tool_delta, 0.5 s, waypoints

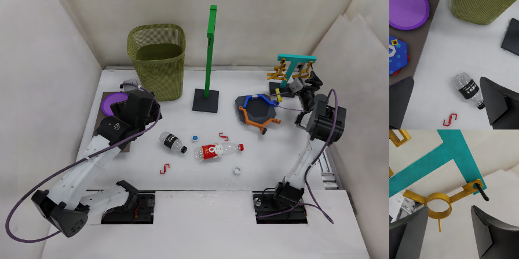R 526 775 737, -14 -23 96, 48 -87 -14, 61. L -195 680 460, -19 53 83, 95 -12 29, 90. Camera 943, 0 87 50, 100 0 0

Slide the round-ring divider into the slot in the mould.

R480482495504496503501 L500500500
